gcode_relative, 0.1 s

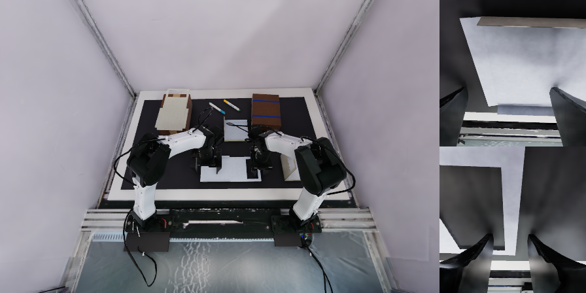R 231 -179 15, -2 0 -100, 4 -100 0, 36. L 241 75 18, -4 4 -100, 1 -100 -4, 89. Camera -101 -15 855, 49 3 -87, 1 -100 -3

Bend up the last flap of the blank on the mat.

T1 G91 G1 X0.0 Y0.0 Z0.0 A0.0 B0.0 C0.0 S36.2
T2 G91 G1 X0.2 Y-5.0 Z-1.2 A-1.6 B-0.3 C-0.5 S77.3
